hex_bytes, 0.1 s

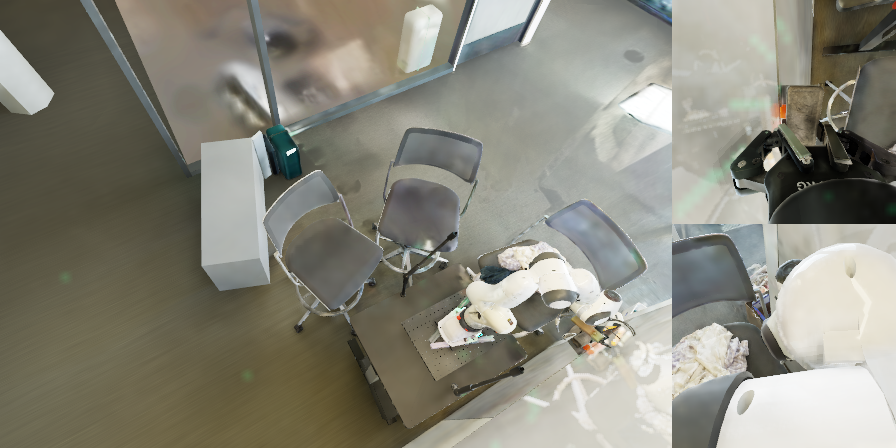R 1232 1812 377, 15 94 -30, -41 34 85, 51. Camera 1980, 0 87 49, 100 0 0

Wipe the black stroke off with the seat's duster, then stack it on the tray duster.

7E97F57FE8027EE806D0D
